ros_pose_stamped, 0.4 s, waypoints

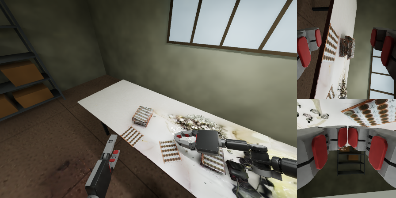R 485 -193 51, 41 79 -45, -88 47 3, 11. L 411 207 96, 97 -4 -25, 25 -3 97, 106. Base. Camera 77 -1 713, 79 0 -61, 0 -100 0
right_pose: {position: {x: 0.4851, y: -0.1928, z: 0.0509}, orientation: {x: -0.431, y: 0.736, z: 0.278, w: 0.443}}
right_gripper: {position: 0.0106}
left_pose: {position: {x: 0.4108, y: 0.2074, z: 0.0957}, orientation: {x: 0.576, y: 0.541, z: 0.429, w: 0.437}}
left_gripper: {position: 0.1060}
base: {forward: 0.0000, left: 0.0000, turn_left: 0.000}

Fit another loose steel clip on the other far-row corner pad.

right_pose: {position: {x: 0.4787, y: -0.2065, z: 0.0649}, orientation: {x: -0.437, y: 0.751, z: 0.265, w: 0.417}}
right_gripper: {position: 0.0521}
